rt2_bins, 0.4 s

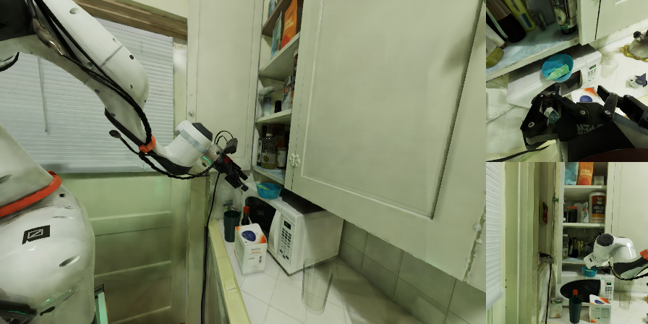R 525 12 338, 65 -43 -62, -68 -69 -24, 88. Camera 54 -409 515, 71 69 -13, 70 -71 7

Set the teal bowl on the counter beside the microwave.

0 146 115 130 129 127 127 1
